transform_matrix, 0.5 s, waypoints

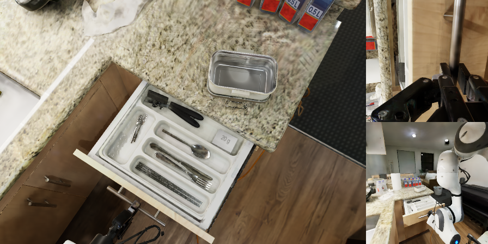R 468 196 -83, 94 -7 -32, -32 0 -95, 12. Camera 507 61 794, 27 16 -95, 50 -87 0
matrix: -0.066 -0.325 0.943 0.468 -0.998 -0.002 -0.071 0.196 0.025 -0.946 -0.324 -0.083; gripper: 0.012

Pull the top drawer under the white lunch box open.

matrix: -0.037 -0.342 0.939 0.435 -0.999 0.009 -0.036 0.201 0.004 -0.940 -0.342 -0.087; gripper: 0.000
